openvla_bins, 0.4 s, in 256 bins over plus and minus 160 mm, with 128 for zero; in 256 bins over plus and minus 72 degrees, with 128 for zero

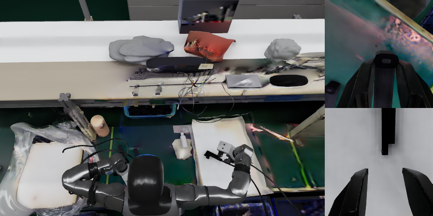R 326 258 1018, -21 40 89, 49 -75 45, 33. L -167 340 977, 14 68 72, -81 49 -31, 20. Camera 1101, 1 -51 -86

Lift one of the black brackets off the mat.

128 128 128 128 128 128 102 141 125 131 129 135 124 0
